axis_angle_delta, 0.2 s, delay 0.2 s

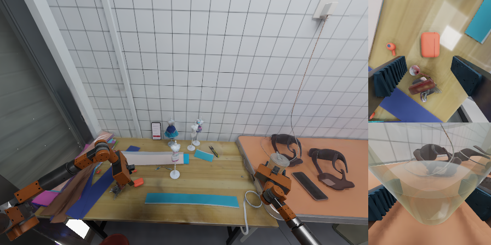R 548 -573 82, 73 -66 -19, -67 -74 0, 84. L 471 296 76, 9 -18 -98, -88 -47 0, 66. Base. Camera 56 -1 739, 83 0 -56, 0 -100 2

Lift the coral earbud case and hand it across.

right position: -0.1 0.2 0.2; rotation: -0.32 -0.28 -0.90 0.2; gripper: 8.8
left position: 0.2 0.0 -0.1; rotation: 0.39 -0.92 -0.04 0.4; gripper: 6.5
base: 0.0 0.0 0.0
